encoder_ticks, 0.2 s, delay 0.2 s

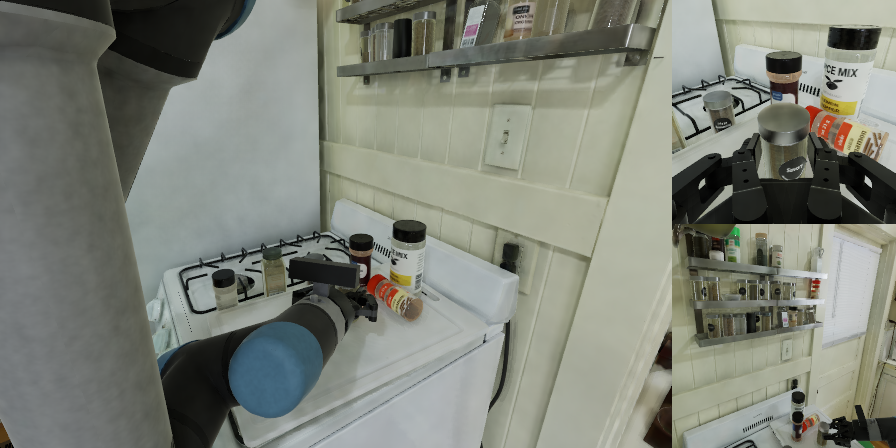R joints -232 -57 149 -206 -19 -65, 500 -46 133, 83 47 -30, 50 -87 0, 41. Camera 144 -388 453, 65 67 -36, 72 -70 0
-594,1405,3742,-293,1827,1303,41

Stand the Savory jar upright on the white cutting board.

-594,1418,3741,-304,1827,1303,0
